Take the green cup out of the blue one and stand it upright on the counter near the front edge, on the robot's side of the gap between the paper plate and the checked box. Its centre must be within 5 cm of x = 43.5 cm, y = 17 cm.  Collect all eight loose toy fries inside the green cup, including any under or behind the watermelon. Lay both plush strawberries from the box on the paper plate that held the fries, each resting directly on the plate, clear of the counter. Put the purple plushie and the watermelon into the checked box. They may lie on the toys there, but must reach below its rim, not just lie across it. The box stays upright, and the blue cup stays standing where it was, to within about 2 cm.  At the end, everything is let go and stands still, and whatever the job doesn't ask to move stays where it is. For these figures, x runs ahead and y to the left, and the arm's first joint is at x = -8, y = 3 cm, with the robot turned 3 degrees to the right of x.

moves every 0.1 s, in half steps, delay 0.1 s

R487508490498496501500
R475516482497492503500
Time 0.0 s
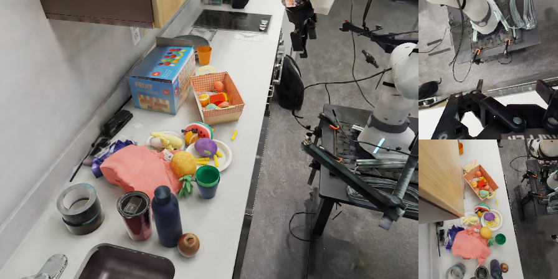C543 R580620470539592507454526415088e670557462

R447532464494486507500
R428544448491480508500
R405560430487472510493
R388570417483468512493
R376574409481464512492
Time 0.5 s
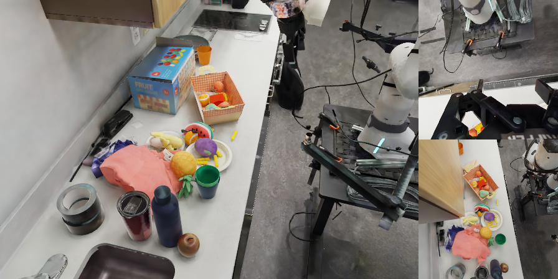C543 R570628462533594508463521410084e665557463

R369574408481464512500
R364570406481464510494
R362570407481462510500
R359570408481462512493
R357570411481462512500
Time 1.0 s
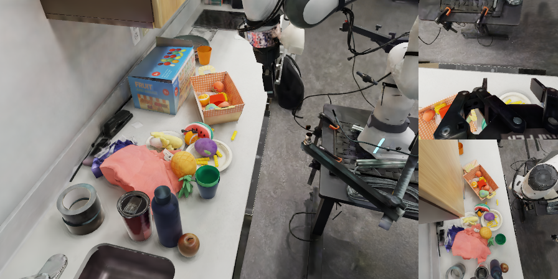C543 R548643445523597504483508402075e648559465

R356570412484462513494
R356572412484462513500
R356572412484460513494
R355572410484460513500
R353572411485462515494
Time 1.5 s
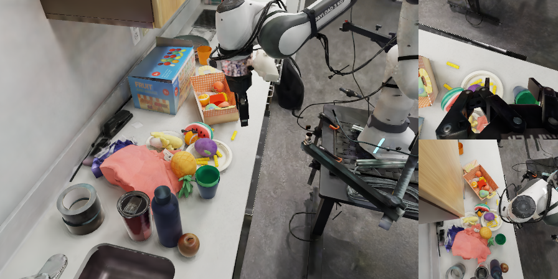C543 R524658428514599498507497400066e628567465

R353572411485462515500
R365566419486466513495
R377558426486470513500
R399542443489476509500
R417528457491482508500
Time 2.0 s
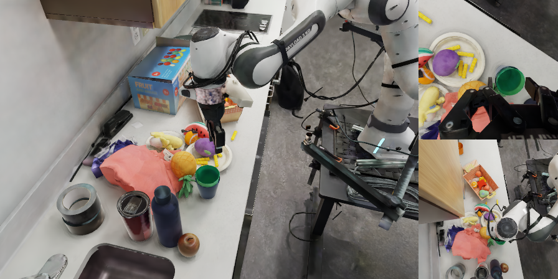C543 R503672413507599491529489405059e609581463

R441512475496488506500
R460500487498492505500
R475494493499494503500
R483490496
R488492498
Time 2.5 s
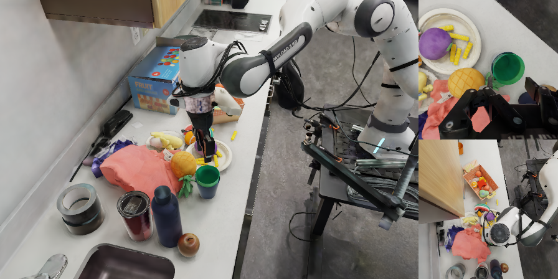C543 R496675408505599488534487407059e603589461

R491494499
R494496502
hold
hold
hold
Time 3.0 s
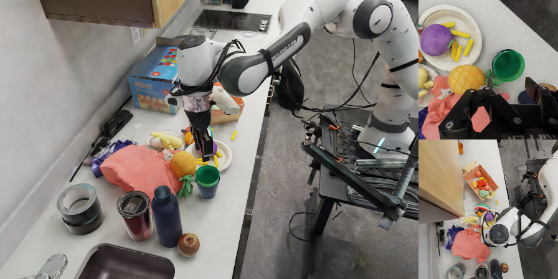C543 R494674408505599488535487407059e602590461

hold
hold
hold
hold
R501514513501500502480
R501528523501502502480
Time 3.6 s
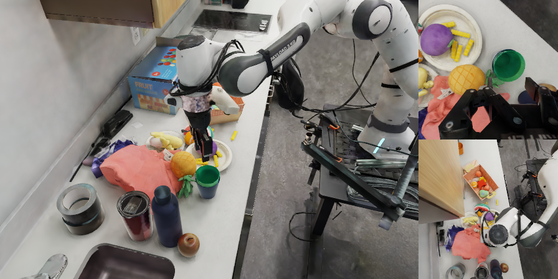C543 R494675408505599488536487407058e601591461

R503554527501502502472
R503576527501502502481
R503580518499500503490
R504576509
R502548506
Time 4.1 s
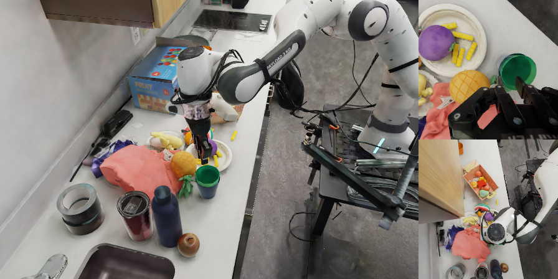C543 R495684411506599489535487407028e600592462

R501526506
R499508507
R499500509
R499500509
R499500509
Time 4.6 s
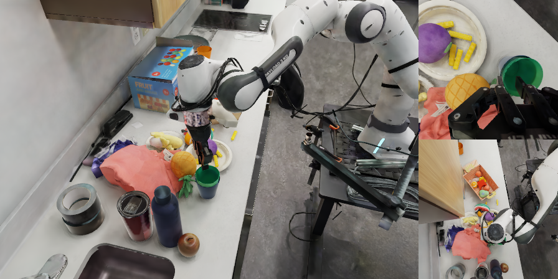C543 R495689411507599488536487408028e599594462

R503508507
R508516508
R509520505
R508520503
R507514501
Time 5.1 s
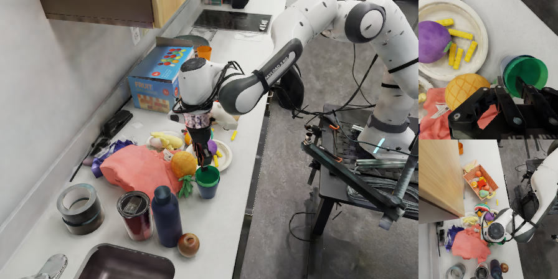C543 R494691411505599488536487407028e599594463

R504506500
R503502501502500499472
R501500502503502501472
R501500502502502499475
R501500502500502500484
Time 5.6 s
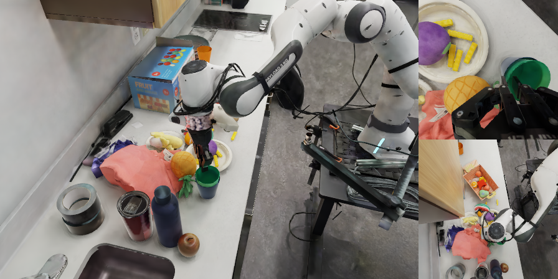C543 R495693411505599488536487407012e599594463

R502498499500502500493
hold
hold
hold
hold
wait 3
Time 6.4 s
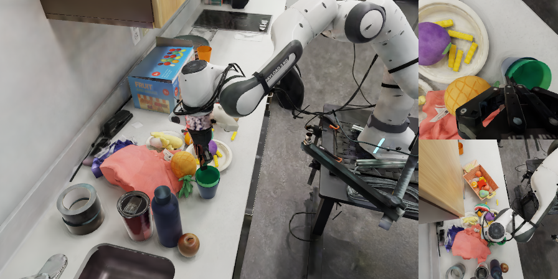C543 R495693411505599488535487407003e599594463

R502490499
R500482500
R500476500
R502470499
R504478500
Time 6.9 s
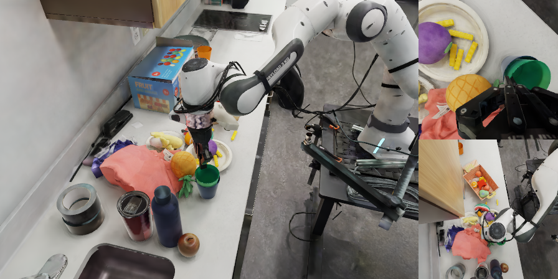C543 R494691411504599488535488407003e600593463

R506486499
R508494499
R511498500
R511498500
R511498500
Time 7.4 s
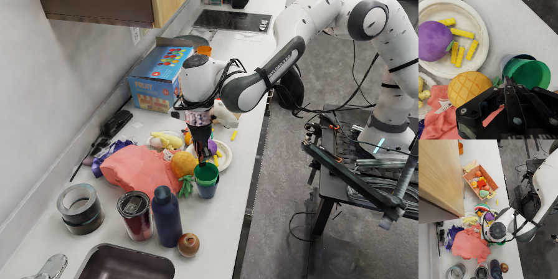C543 R494689411503599489535488407003e600592463

R508496499
R504496498
R501496497
R497496499
R497498499
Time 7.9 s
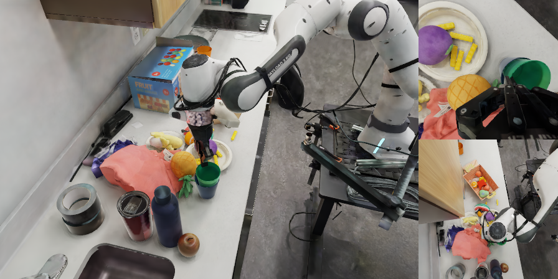C543 R496689411505599489535488407003e601592463

R496498500
R496500500
R496500500
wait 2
R497502499
R497504499
R499504498
R499504498
R499504498
R499504498
R499504498
R498502496
hold
R497500497
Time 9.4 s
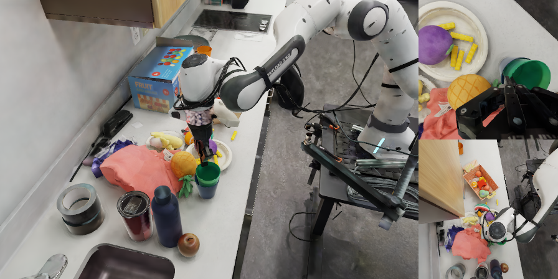C543 R495689412505599488535487407003e600592463

hold
R497480499
R498462501
R500430500
R503406503
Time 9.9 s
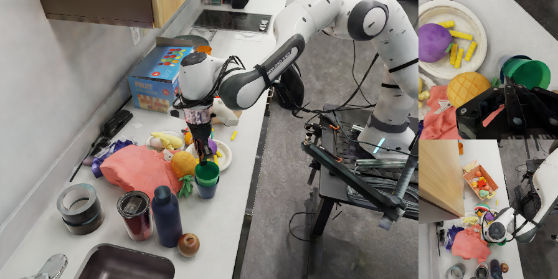C543 R494686411505599488535487407002e601592463

R511402511503502501498
R518408521503506501498
R538436549504510500498
R556462576504514498498
R583492612504518498498
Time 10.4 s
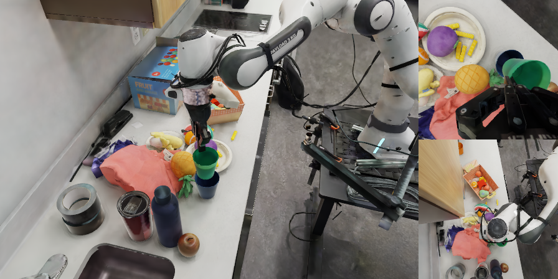C543 R494671413504599486533486407002e604587464

R603510639504518498498
R616520655505518502498
R628526663506518504498
R635526662508518503498
R637526663508520503498
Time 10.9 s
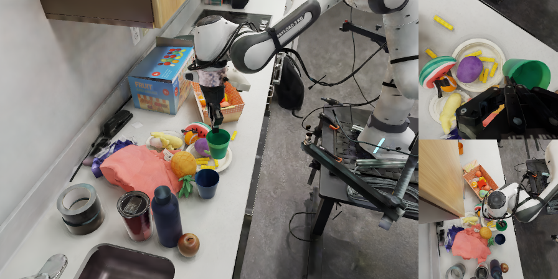C543 R507673437505599485523484404002e616575472

R635528664509520505498
R633528663507520506498
R629538658507520506498
R624544652507520506498
R600556622507520506498
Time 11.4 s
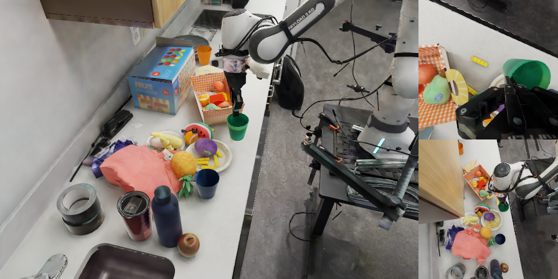C543 R526680466504599485512485402002e632565476

R579566592507520506498
R552558552505516507498
R533548525504510505498
R526532511504506505498
R523522508504504505498
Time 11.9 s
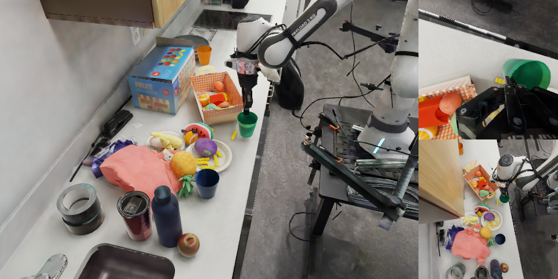C543 R536691479502599486503486401002e636563477

R520514507504504505498
R517508508503504503498
R514504507503504503498
R512502508503504503498
R512502508503504503498
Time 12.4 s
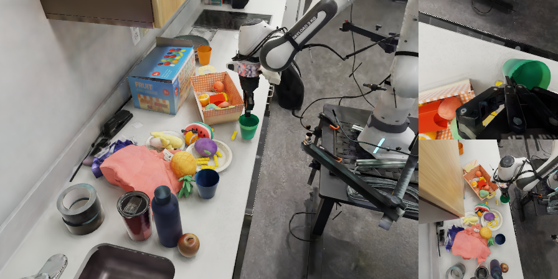C543 R537693479502599486503486401002e636563477

R512502508503504503498
R512512508503504503498
R511522506
R508516503
R504510500
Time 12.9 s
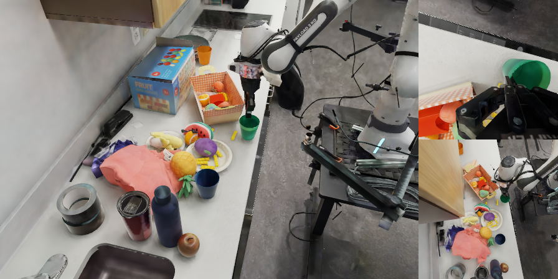C543 R538695480501599487502487401002e636563477

R500504500
hold
R498502501501502502522
R500502500500502500522
R500502500500500500520
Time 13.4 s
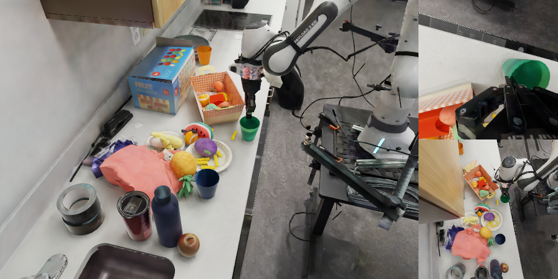C543 R539696480500599487502487401009e636563477

R500500500500500500511
hold
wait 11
R504480500
R507462501
R507432497507482495505
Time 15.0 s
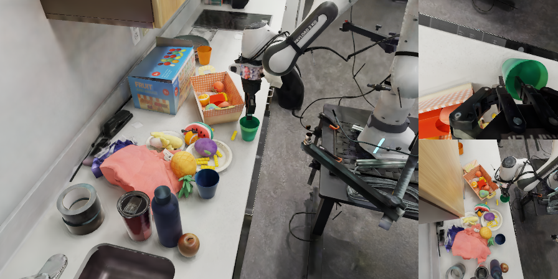C543 R538696480500599487502487401025e636563477

R508408492512464488505
R496422465519440479512
R480444439524424475508
R457490425527410471516
R436526423529402466510
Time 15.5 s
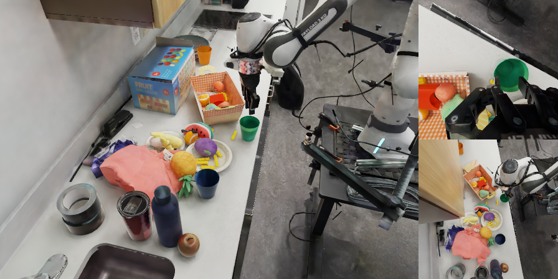C543 R538684475509600499529497404039e637563474

R407552444527406467514
R385564464523414466507
R388558487516436471508
R399548502512454477500
R428528509506472484500
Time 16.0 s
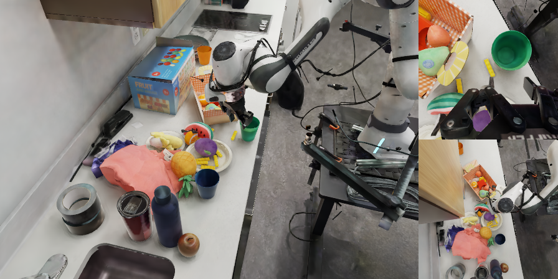C543 R526691463519595525574503433056e619573472

R455512513504484489500
R475500513503492492500
R485492511504496494500
R489492511502496495500
R491494508503496497500
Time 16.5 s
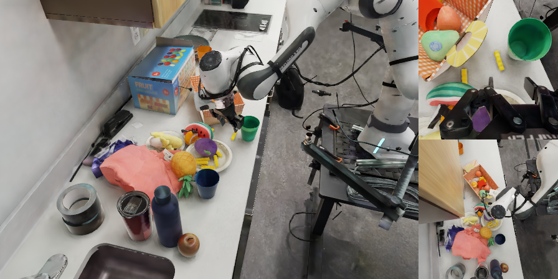C543 R519694464520594527579500439056e611579473

R492498508
R495502504
R498504501
hold
hold
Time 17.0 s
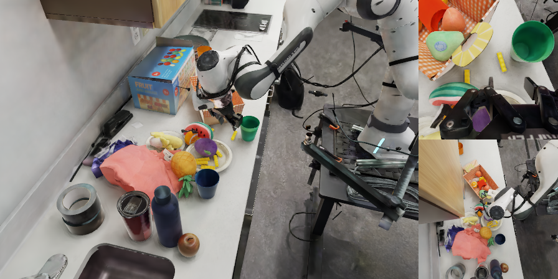C543 R518694465521593529580500440056e610580473

hold
hold
hold
R507516506500500500485
R512536512500500500485
R520564522500498500478
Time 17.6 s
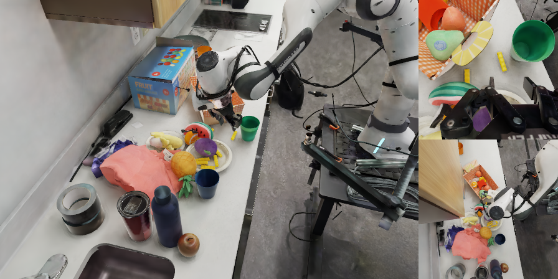C543 R518694465522593529580500441050e609581473

R525588528500500500487
R524590531499500503491
R521584528
R514554518
R508530509498504505500
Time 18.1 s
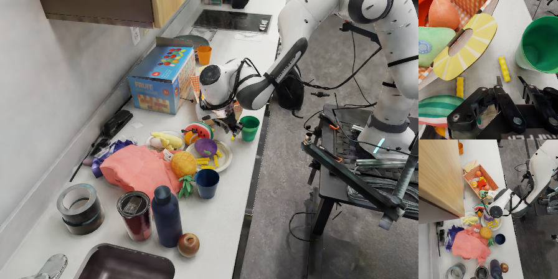C543 R522707469523593530582498442032e607584475

R503510503499504507500
R501504502499504507500
R503504503501504506500
R503504503501504506500
R507510506
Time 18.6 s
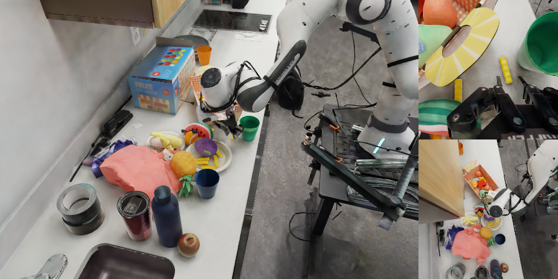C543 R522710469523593529581498442032e606585475

R510514509
R511516511
R511516511
R508510508
R504506505
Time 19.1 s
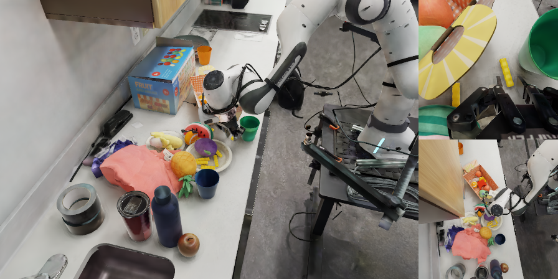C543 R523713470522593529581500441032e606585476

R502502504
hold
hold
hold
R501500502500500500468
R503500501500500500468
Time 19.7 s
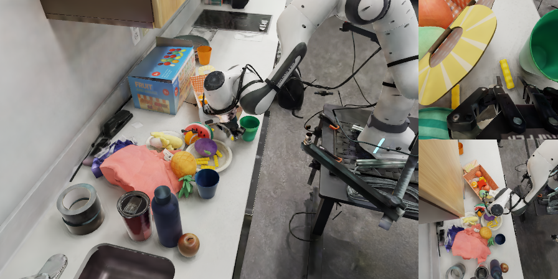C543 R523713471521593529581500441031e606585476

R503498501500500500471
R502498499500500500480
R500498500500500500489
R500498500500500500489
R500498500500500500489
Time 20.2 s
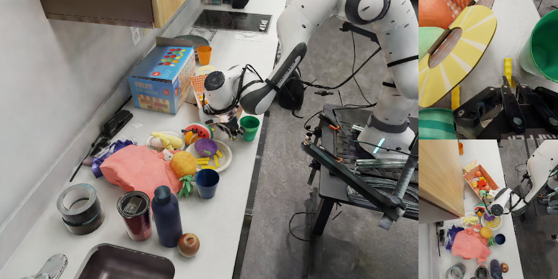C543 R523713471521593529581500441011e606585476

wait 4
R499494498
R499490498
R499490498
R501492497
R503496497
R505498496
R505500496
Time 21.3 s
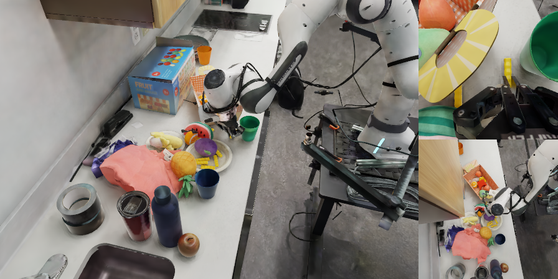C543 R523712471521593529581501441011e607584476

R505500496
R505500496
R503500497
R503498497
R503498497
R503498497
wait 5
R496482495
R492464492
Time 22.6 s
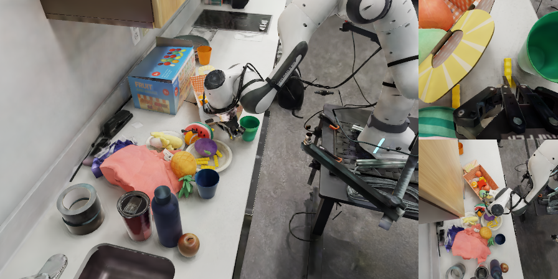C543 R523712471522593529581500441011e607584476

R485428485
R476400480
R472378475
R469370474
R479398481495522513490
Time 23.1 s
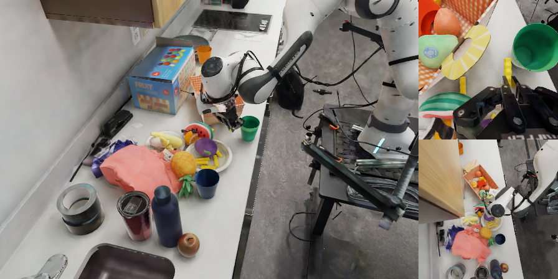C543 R521697467522593529580500440011e611580474

R489428489491544524490
R514454507487568536490
R534466524485584546490
R564474542483592551490
R590474553484598555490
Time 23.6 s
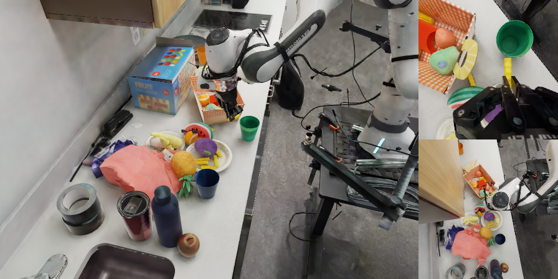C543 R520683464513598515555506417011e622571473

R595484553486598554490
R595492549488598553490
R570506535490588548490
R545514524490578543490
R524520516494554531490
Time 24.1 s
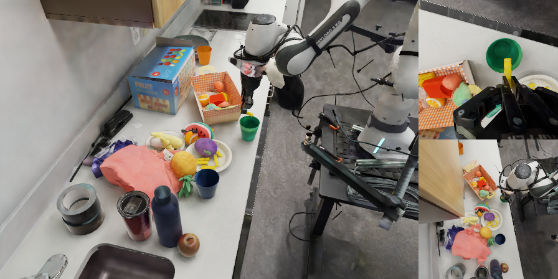C543 R533682471488599505496504400011e644560470

R508522509496536521490
R504518509497520514490
R504514509499510509490
R500508511501504508490
R498502510502502506490
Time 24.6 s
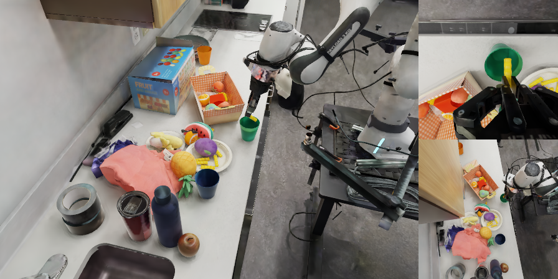C543 R536686472479598505476500403011e648559469

R495498509502502506490
R493496509502500506490
R493494509502500506490
R493496509502500506490
R495510509
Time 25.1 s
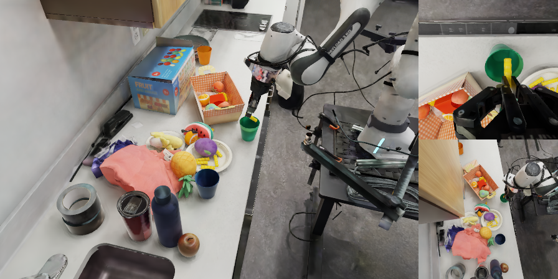C543 R536686472478598505476499403011e648559469

R496524506
R497536503
R496546500
R493554499
R490556498
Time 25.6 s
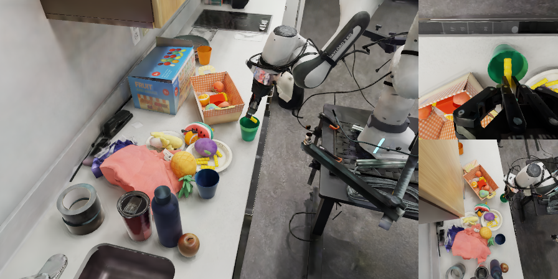C543 R537689473476597507476501403011e647559469

R488558498
R488558498
R488556498
R488554497
R489542494
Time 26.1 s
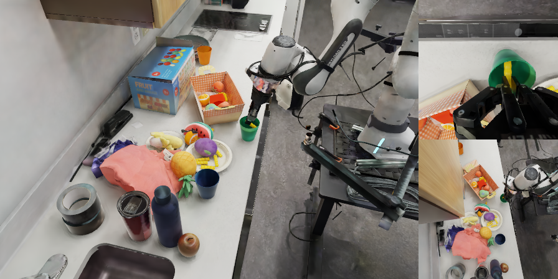C543 R537697474476597507475501403011e641561472

R489528494
R486518493497500499514
R486512493500500500507
R486510493500500500507
R486510493
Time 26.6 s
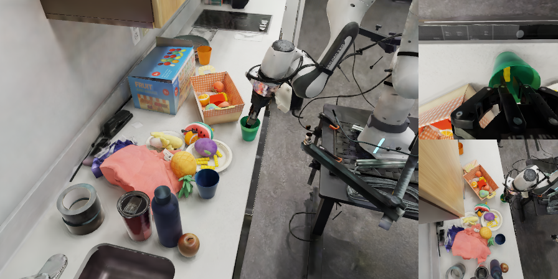C543 R538700474477597506475500403019e638562474

R487510495
R488508497
R491506499
R496502500
hold
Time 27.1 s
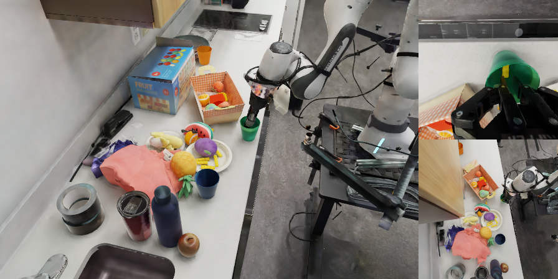C543 R536702473477597506475500403018e636563474

hold
hold
hold
hold
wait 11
R504502500
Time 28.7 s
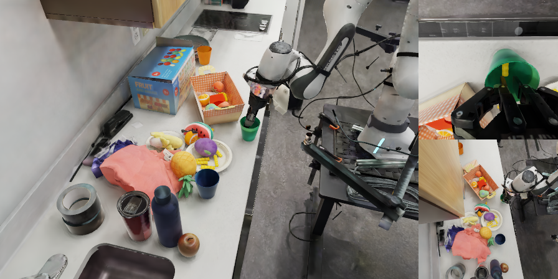C543 R535701473476597506475500403018e636563474

R504502500
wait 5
R506484499
R513466499
R518438497
R523416497
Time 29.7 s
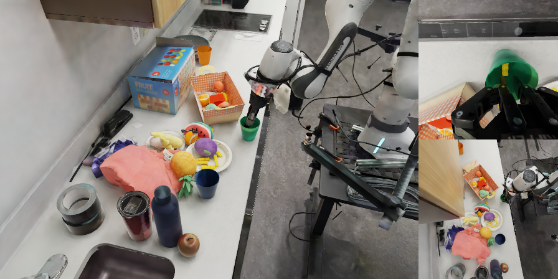C543 R536699473476597506475500403018e638562473

R516418491498496490506
R509428485497492482506
R477456462495490474511
R444478439492490471506
R405506410489490470510
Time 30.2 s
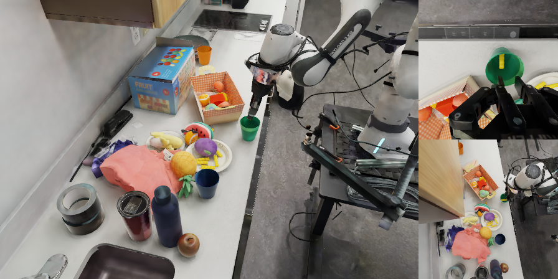C543 R538686471483598507476503403028e646559469

R381528390487492469505
R361550379485494465512
R352562378486494462507
R346568379487494460513
R345570381487494460507
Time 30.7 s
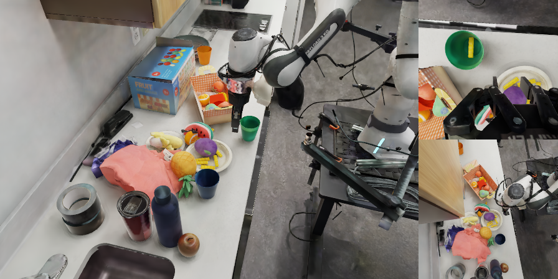C543 R522686452500600503482503402045e627568471

R356566392489494463511
R365560403488496468505
R381546429490498476506
R395532447490500482500
R425522471493502490500
